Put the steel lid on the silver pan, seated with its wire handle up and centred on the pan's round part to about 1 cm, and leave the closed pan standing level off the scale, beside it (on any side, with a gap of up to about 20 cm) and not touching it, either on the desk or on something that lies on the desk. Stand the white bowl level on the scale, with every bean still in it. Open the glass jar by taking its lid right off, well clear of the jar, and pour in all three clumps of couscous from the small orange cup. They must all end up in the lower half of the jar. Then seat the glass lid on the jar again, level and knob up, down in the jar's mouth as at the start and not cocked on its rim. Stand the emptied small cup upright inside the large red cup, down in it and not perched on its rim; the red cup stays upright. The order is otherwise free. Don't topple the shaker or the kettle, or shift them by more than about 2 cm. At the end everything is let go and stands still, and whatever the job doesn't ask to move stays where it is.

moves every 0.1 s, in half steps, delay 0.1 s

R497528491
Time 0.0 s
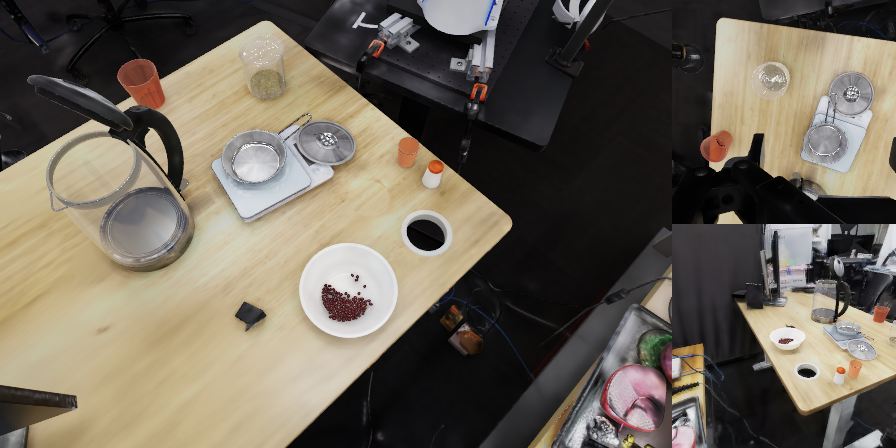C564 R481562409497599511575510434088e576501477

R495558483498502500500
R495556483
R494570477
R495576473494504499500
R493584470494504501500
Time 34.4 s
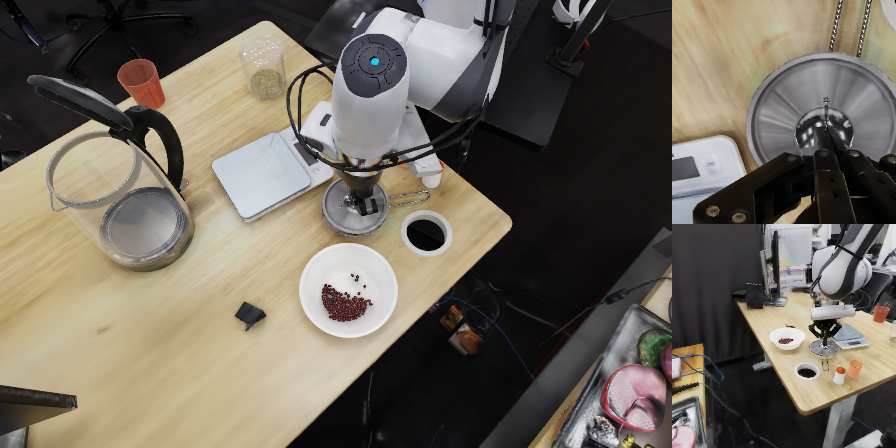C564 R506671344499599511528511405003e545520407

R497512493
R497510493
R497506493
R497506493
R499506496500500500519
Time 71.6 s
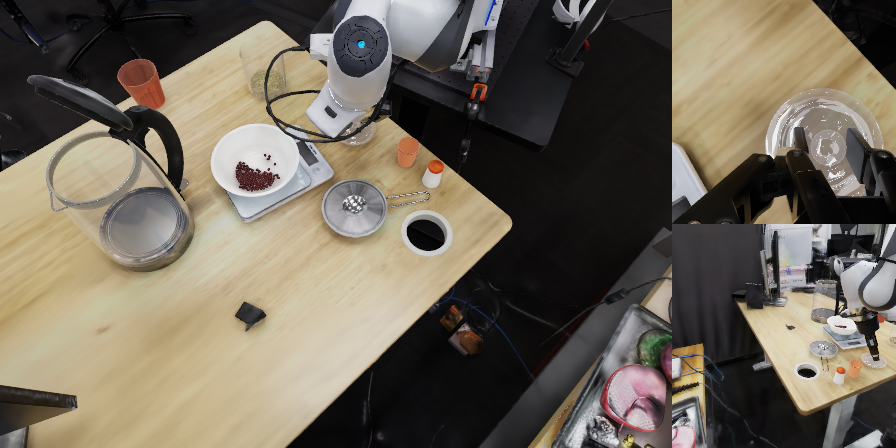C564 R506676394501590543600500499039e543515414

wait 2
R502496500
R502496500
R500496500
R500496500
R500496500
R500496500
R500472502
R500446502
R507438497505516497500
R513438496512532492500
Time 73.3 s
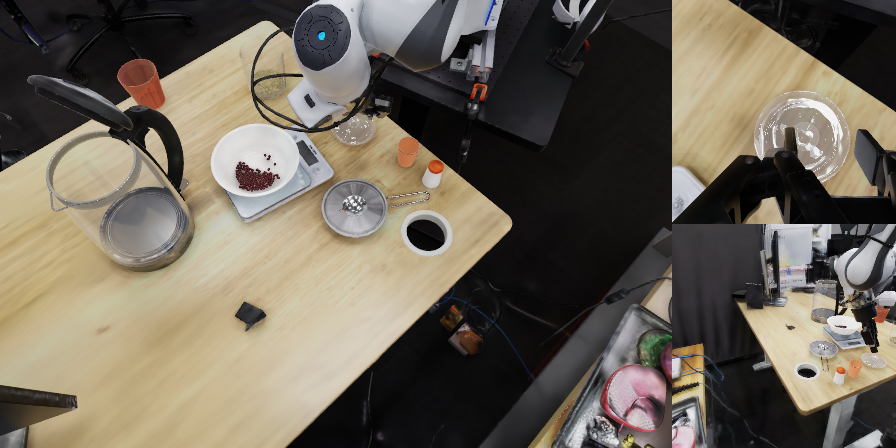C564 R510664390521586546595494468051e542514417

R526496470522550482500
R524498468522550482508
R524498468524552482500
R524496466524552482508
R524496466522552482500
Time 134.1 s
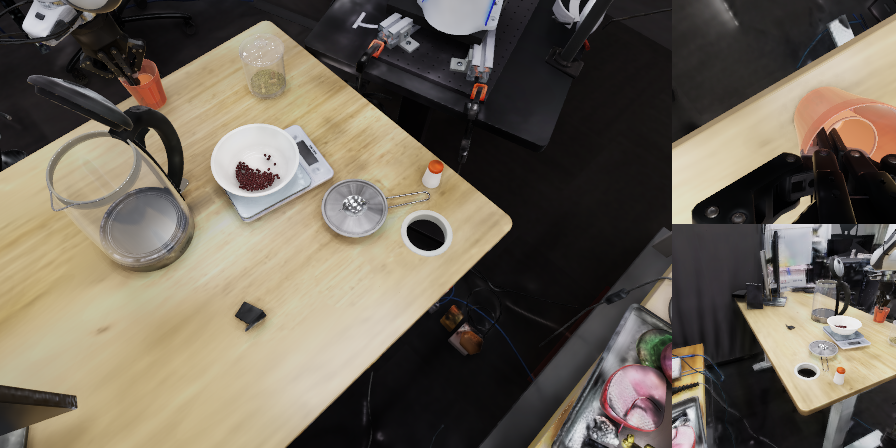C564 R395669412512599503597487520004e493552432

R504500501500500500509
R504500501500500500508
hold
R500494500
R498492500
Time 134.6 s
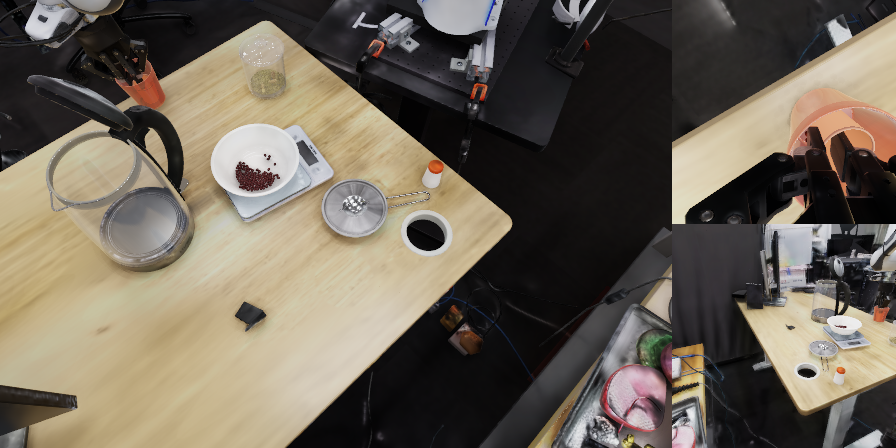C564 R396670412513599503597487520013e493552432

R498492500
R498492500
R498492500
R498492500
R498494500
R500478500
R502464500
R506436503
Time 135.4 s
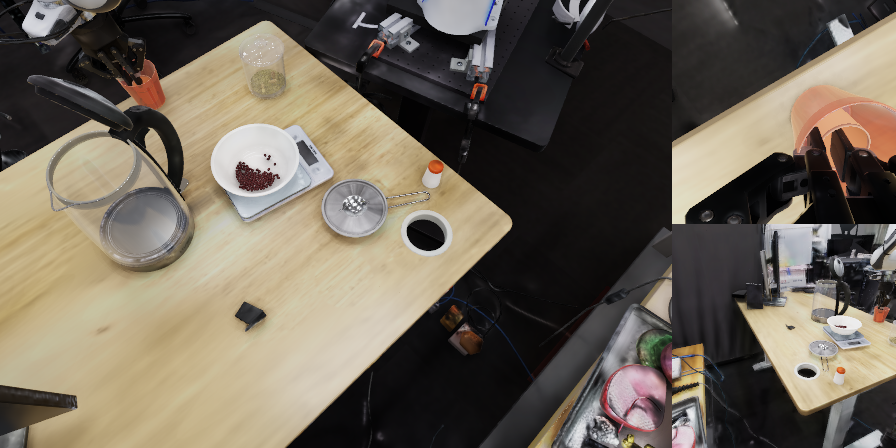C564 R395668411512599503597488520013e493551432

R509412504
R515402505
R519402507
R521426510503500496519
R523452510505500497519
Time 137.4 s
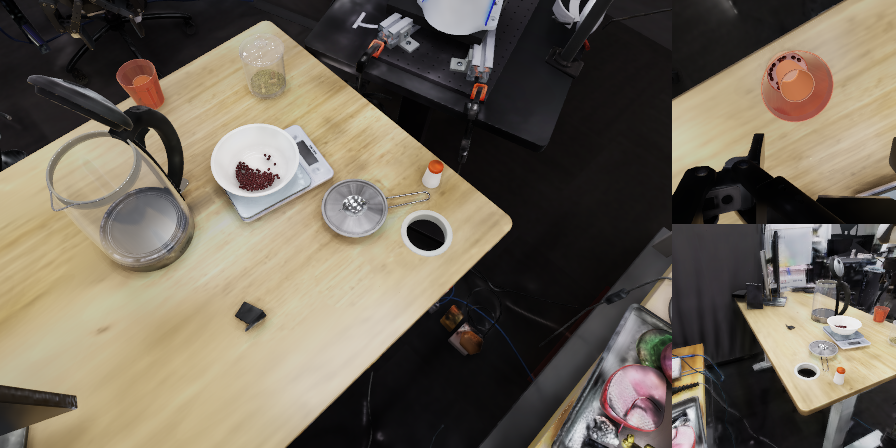C564 R400641409512599500597488521088e502534434

R503498507
hold
hold
hold
hold
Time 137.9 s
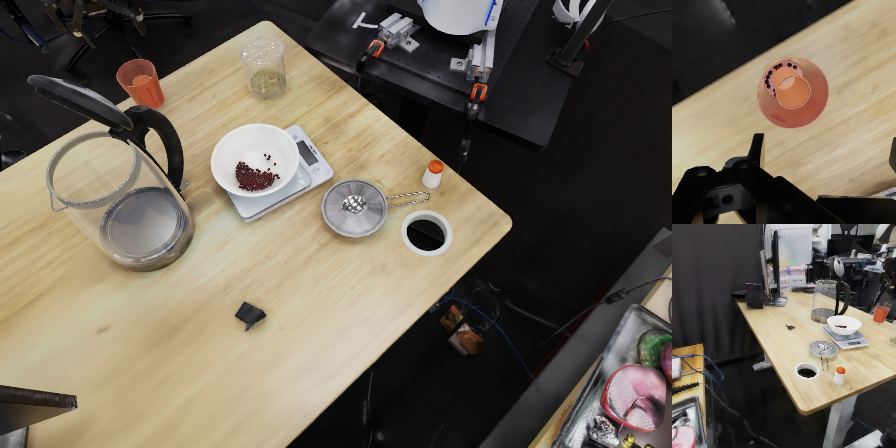C564 R400641410512599503597487520088e502534434

hold
hold
hold
R496508499498508500484
R494518501498514500484
R491526503498522500471
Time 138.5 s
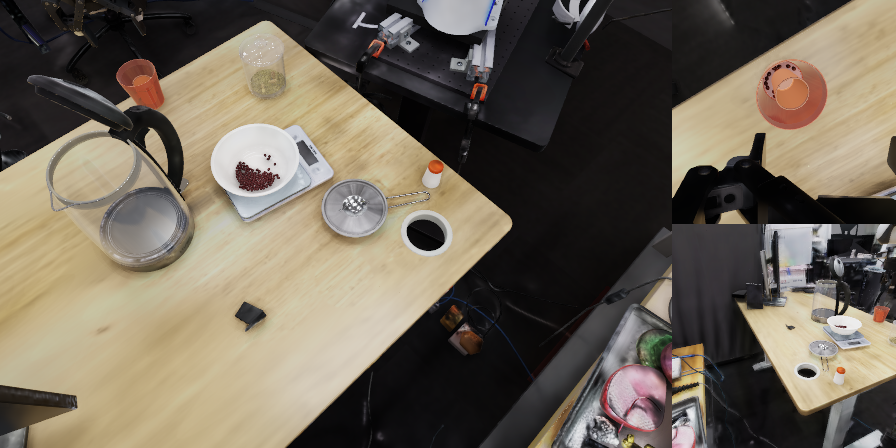C564 R401641410512599503598487518076e502534434

R489532502498524500481
R486538500496526501469
R482542497496526501476
R478544496495528503470
R474544495495528503480
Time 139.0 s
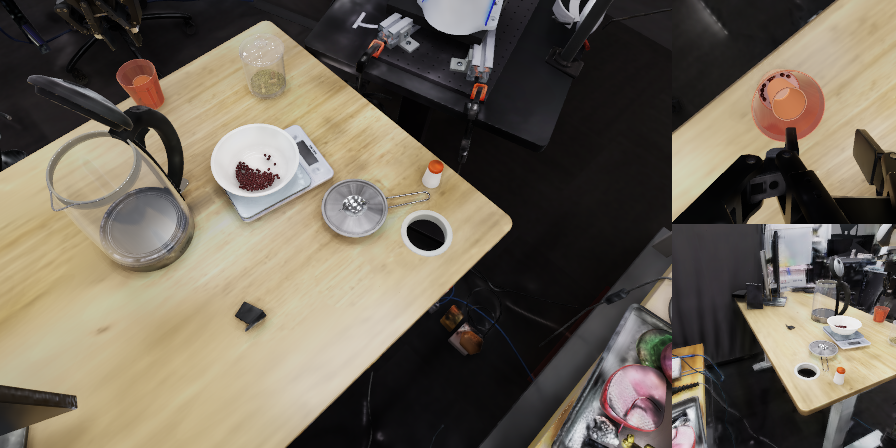C564 R401645412514599503599486503041e501536434

R470548495495532505474
R468550496495534505481
R466554496495538505491
R464554498495536505500
R464550496495534505500
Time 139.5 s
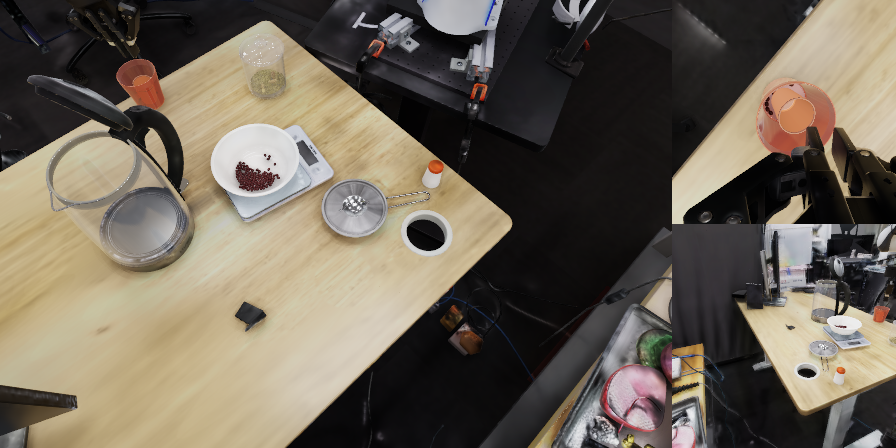C564 R400650413514599501598486485015e500538433

R467540494495524505500
R467536492493522505500
R467532492493520505500
R465532494495520505500
R464534496495520505500
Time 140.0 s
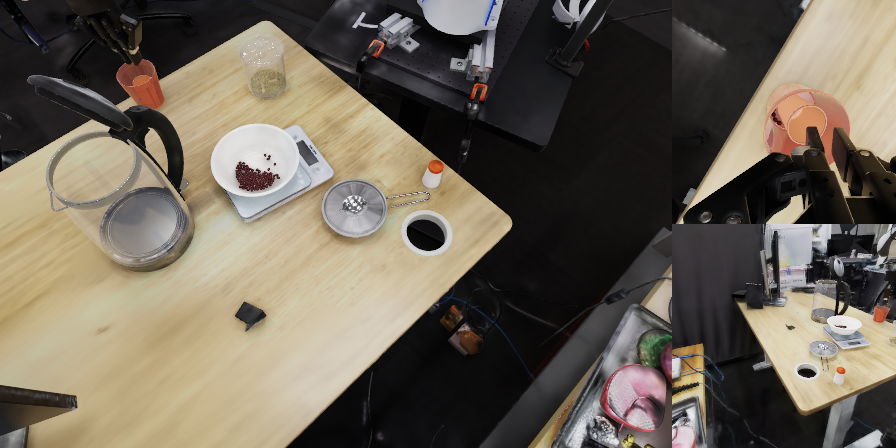C564 R399655414514599499594486470015e498541433

R465534494495520505500
R467532492495516505500
R469526492495512505500
R471522493495506505500
R473518493495504505500
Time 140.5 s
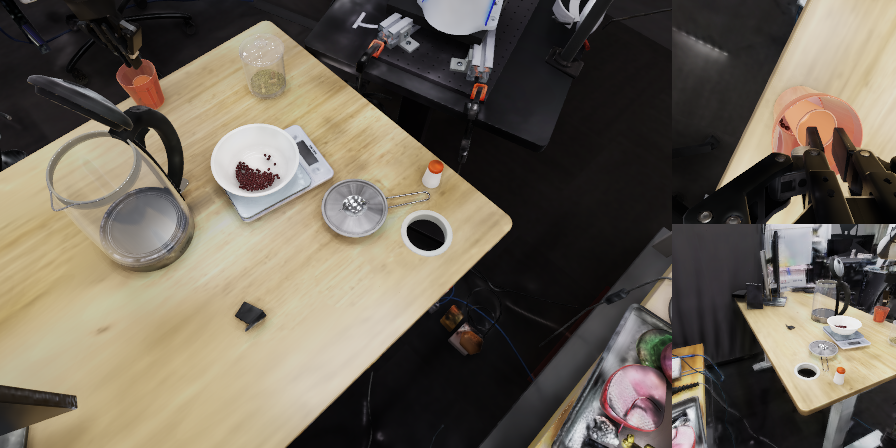C564 R398658414514599498591487462015e497543433

R473516491495504505500
R473516491495504505500
R473516491495502505500
R477516494
R484512497
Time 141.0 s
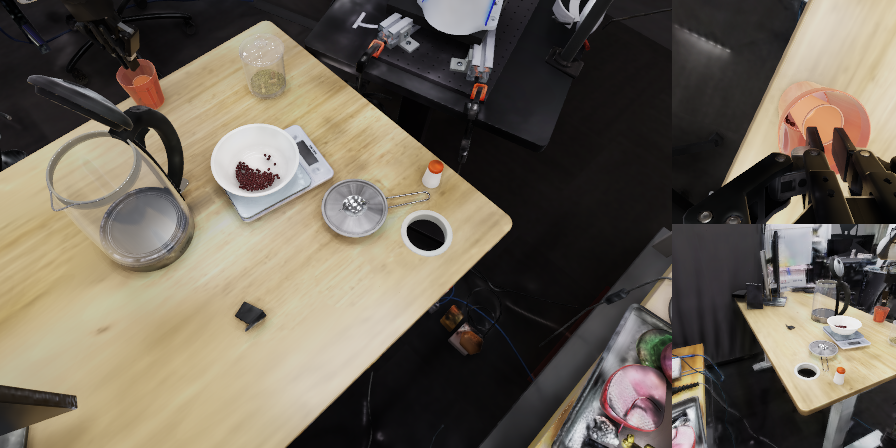C564 R396659413512599497591488461015e497544433

R490506498
R496500497
R500496498
R502496498
R504496499
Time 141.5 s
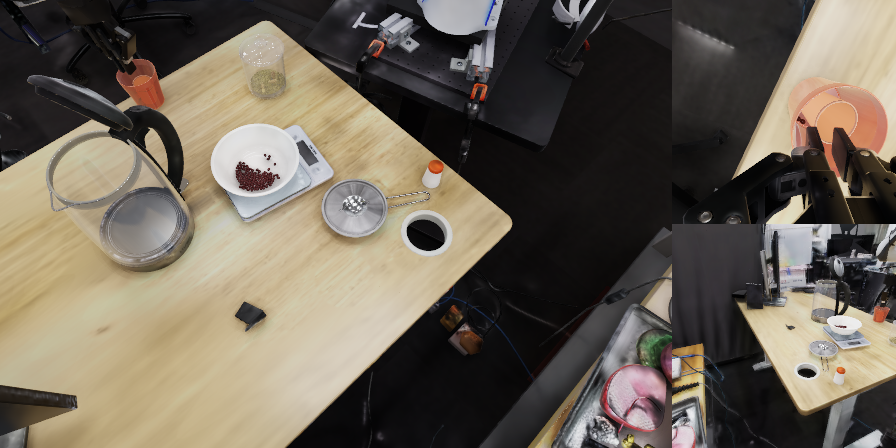C564 R394660413511599496591488460015e495546433

R506498499
R506498499
R506498499
R506498499
R506498501
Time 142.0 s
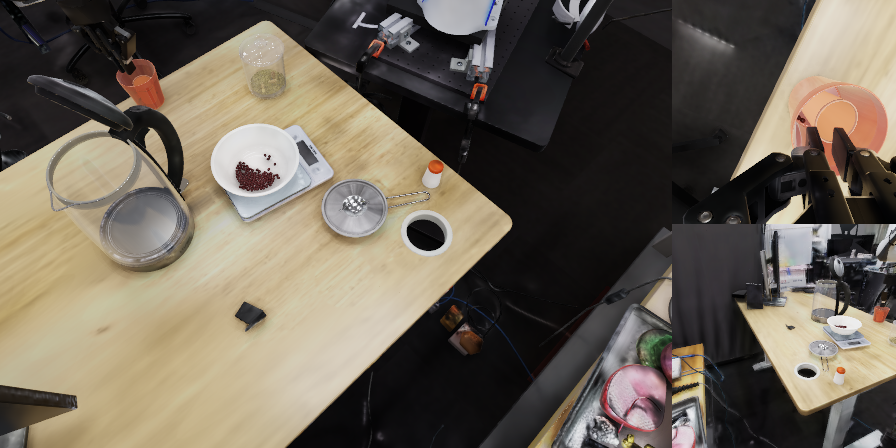C564 R394660413511599496591488461015e495546433

R506498501
R506498501
R506498501
R504498501
R504498501
R504498501
R504498501
R504508501
R504518501
R504516501
R500522502
R496524501
R492528501
R490530500
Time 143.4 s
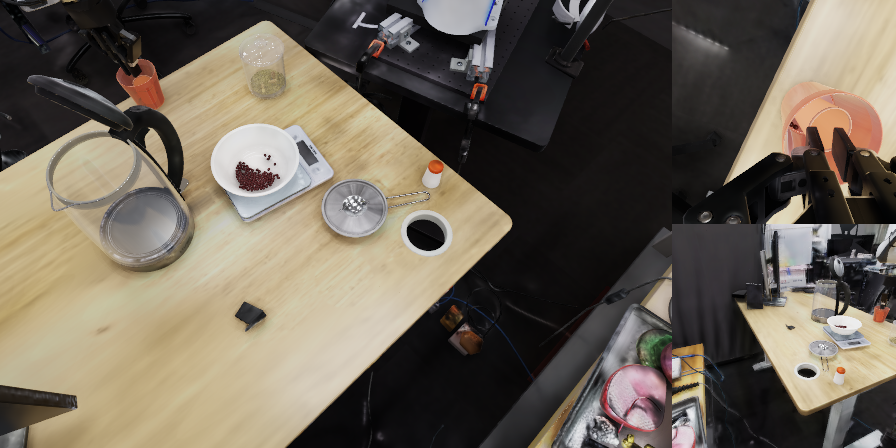C564 R396662413513599495591487461015e495546433

R488532500
R486534500
R486532500
R484526499
R484520499
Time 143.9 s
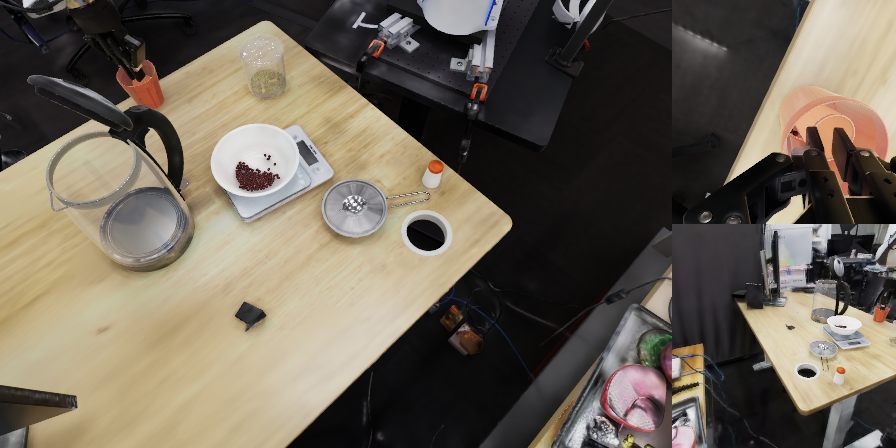C564 R397665413513599495591486461015e495547433

R484516499
R484516499
R484516499
R486516500
R490514500
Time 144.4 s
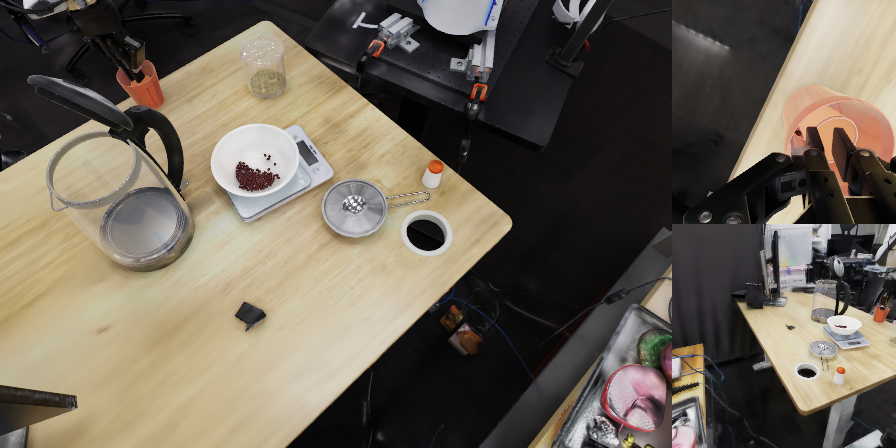C564 R396666413512599495591488461015e495548433

R492514501
R494512501
R498510500
R500510500
R502510500
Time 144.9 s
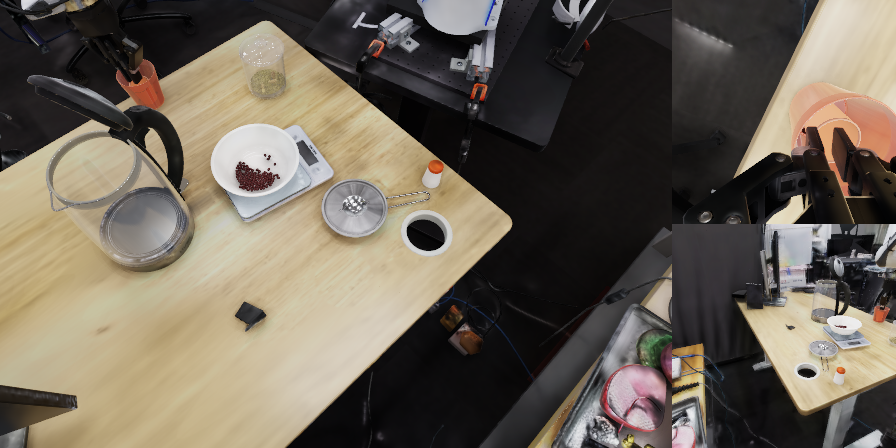C564 R395666413511599495591488461015e494548433

R502510500
R500504502
R500498502
R500490502
R500486502
R500486502
R500486502
R502486502
R502488502
R502488502
R502488502
R502488502
R504488503
R504490503
R504492503
R504494503
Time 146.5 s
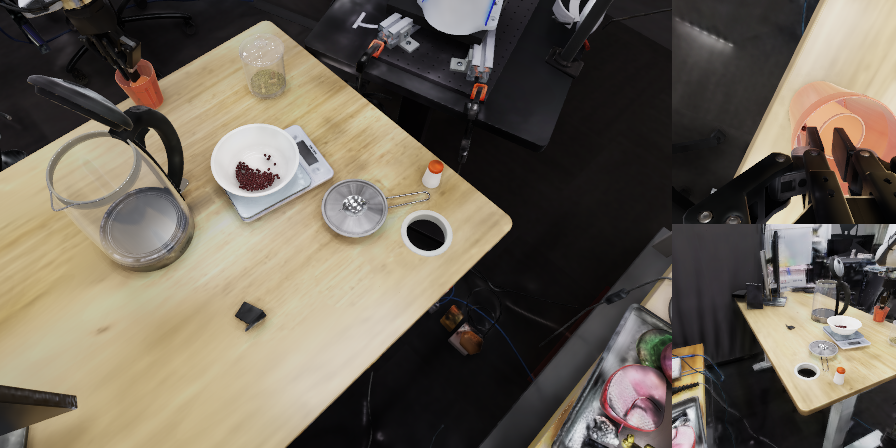C564 R394665413511599495591488461015e494548433

R504496503
R504496503
R502496500
R502496500
R502496500
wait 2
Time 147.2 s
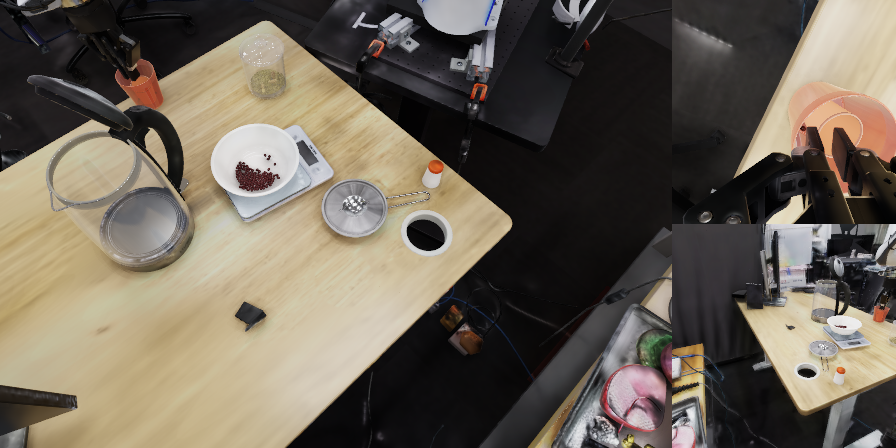C564 R394665413511599495591488461015e494548433

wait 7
R500502500
R494500501
R494504501
R494508501
R494510501
R494514501
R494516501
R494520501
R496522499
R496524499
R494522499
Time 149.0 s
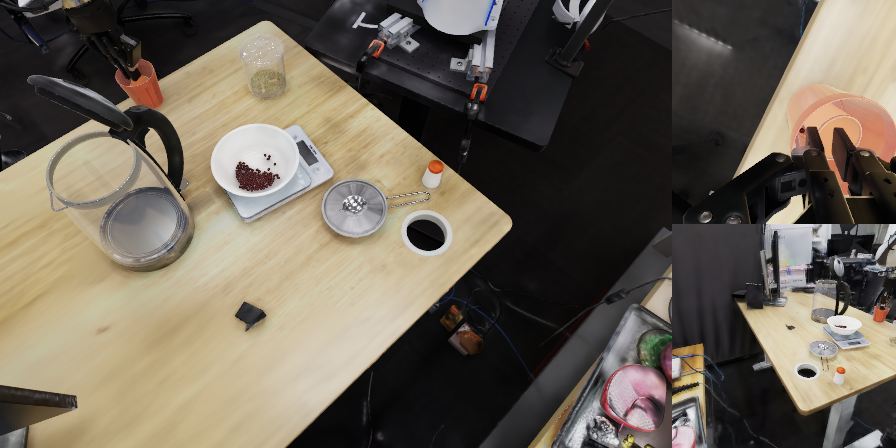C564 R395665413512599496591487461015e494548433

R492518499
R490516498
R490514498
R490514498
R490514498
R489512496
R489510496
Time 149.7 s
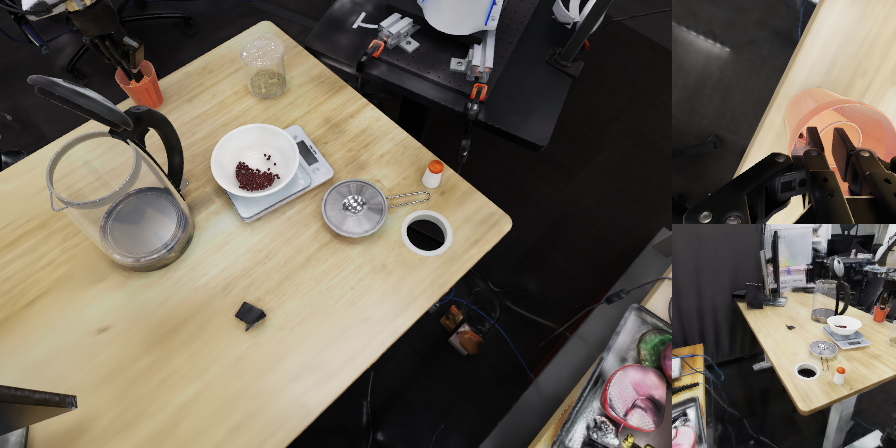C564 R395667414512599496591487461015e494549433

R489506496
R489502494
R491500494
R493498495
R496498497
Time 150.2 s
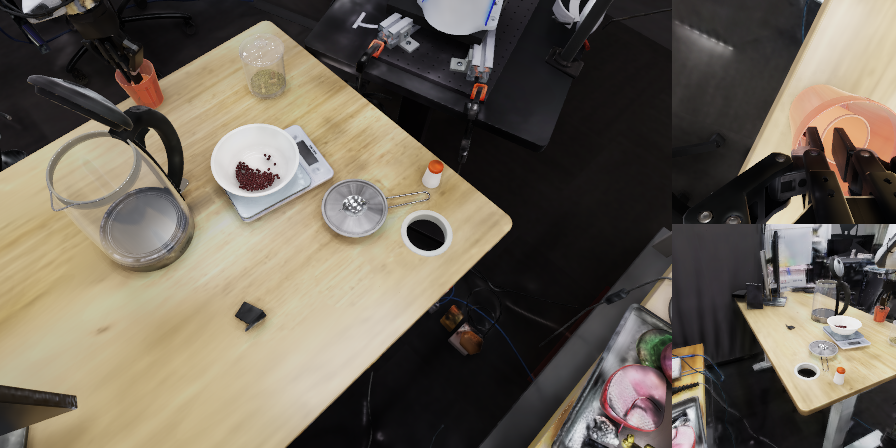C564 R394668413511599496591488461015e494550433

hold
hold
hold
hold
R502500502498502498485
R502500500498502498485
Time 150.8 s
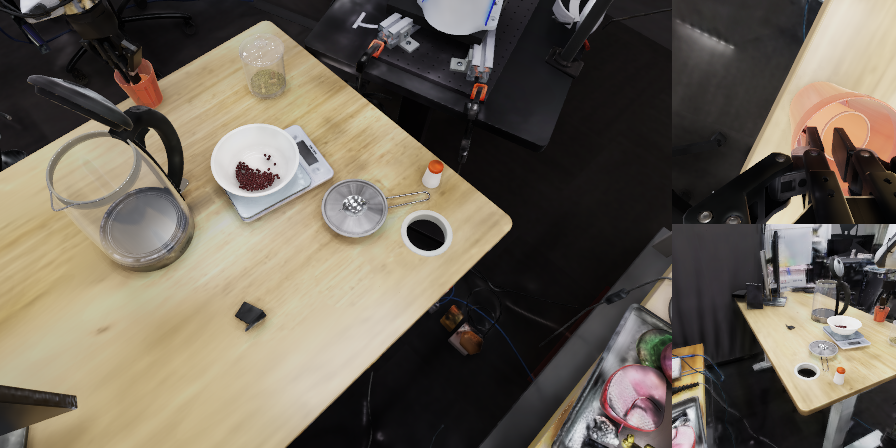C564 R394668413511599496591488461014e494550433

R502500500498500498488
R502500498498500498495
hold
R504498499
R504498499
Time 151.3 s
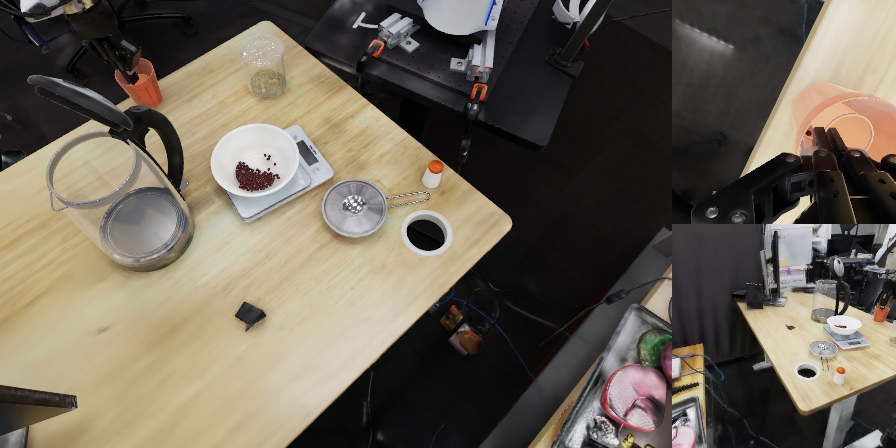C564 R394668413511599495591488461005e493551433

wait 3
R502500502
R501500504
R503500505
R503500505
R504502503
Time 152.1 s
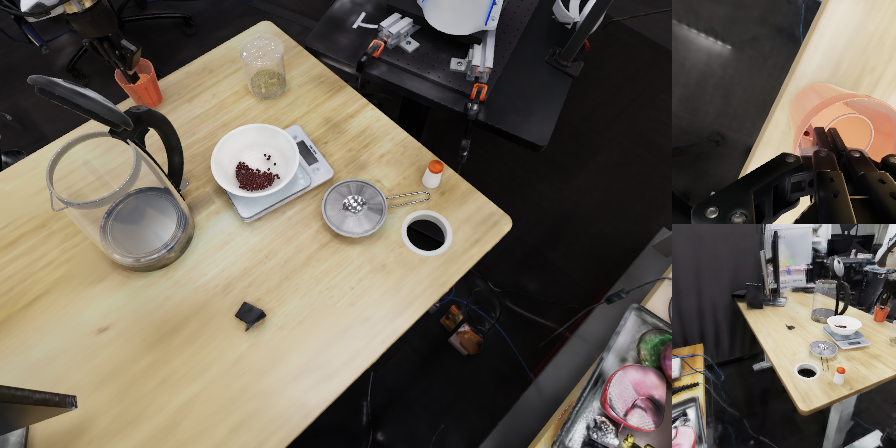C564 R394668414512599495591487460005e493551434

R506506503
R506510503
R504512503
R504510501
R502506500
R502506500
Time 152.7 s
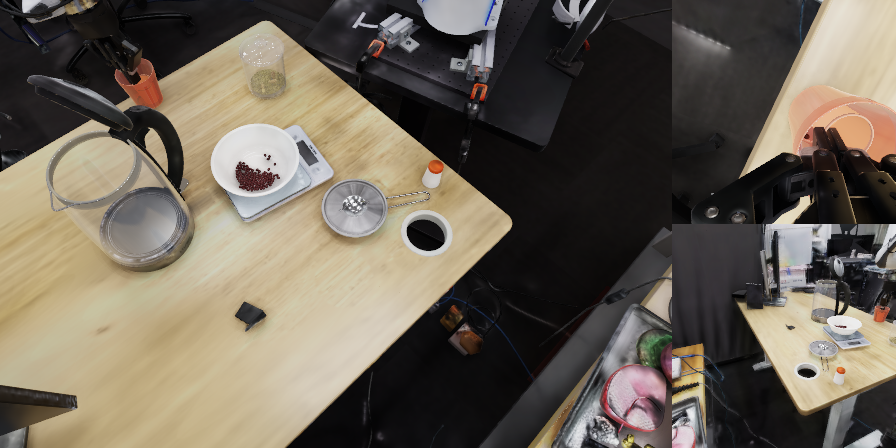C564 R394668414512599495591487460005e493551434

R502506500
R502506500
R502506500
R502506500
R502506500
R502506500
R502506500
R502502500
R502496500
R507496495
R508496491
R508498491
R508500491
R508500491
R508500491
R508500491
R510500492
R510500492
R510500492
R510500492
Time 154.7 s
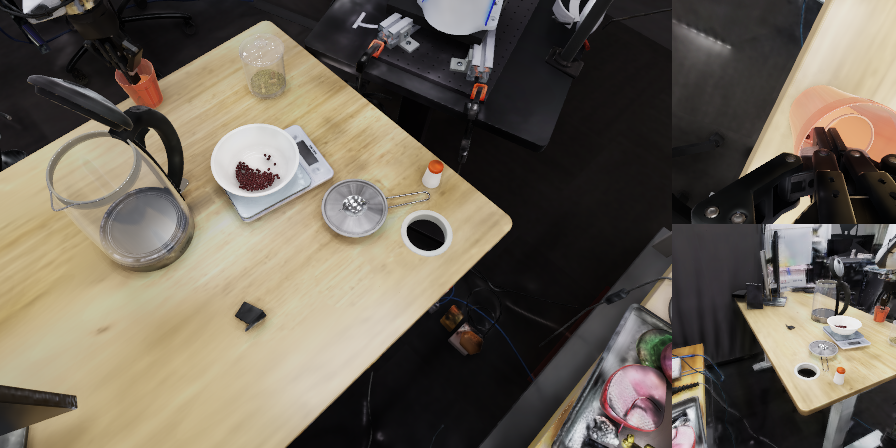C564 R394669414512599495591487461005e493551434

R510500492
R510494492
R510488492
R510488492
R510488492
R510490492
R510492492
R509496494
R507498497
R504498501
R504500503
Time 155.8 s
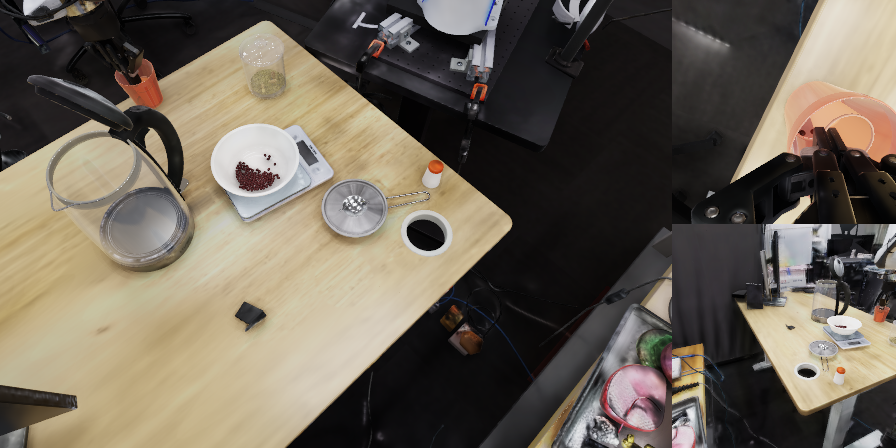C564 R395669413512599495591487461005e493550433

R504500503
R504500503
R504500503
R504500503
R504500503
R504500503
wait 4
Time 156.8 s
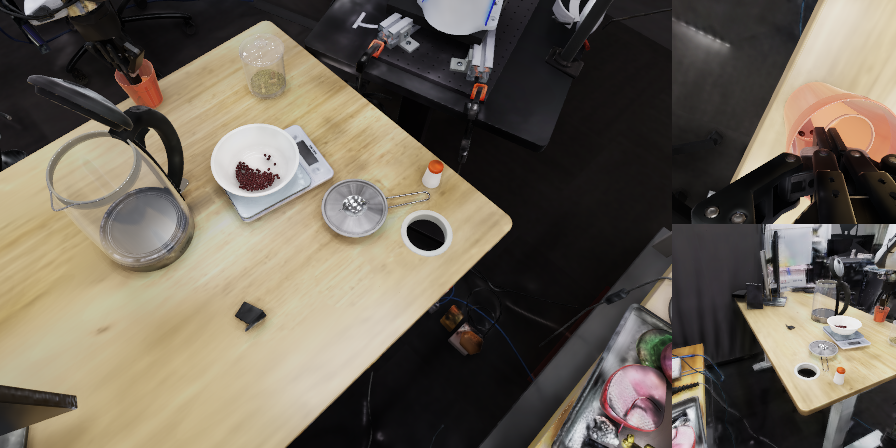C564 R395669413512599495591487461005e494550433

hold
hold
R500500500502500500514
R500500500502500500509
R500500500502500500508
R494494501
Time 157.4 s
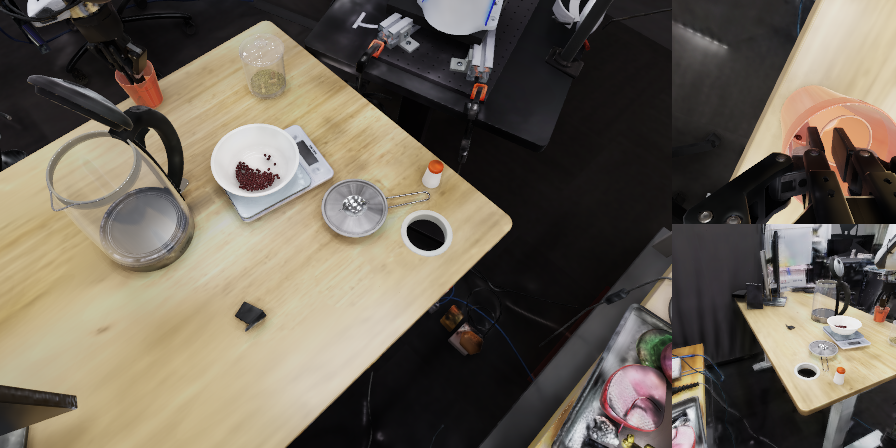C564 R396670413513599495591486461014e494550433

R488490500
R487490502
R489490502
R492492501
R494494501
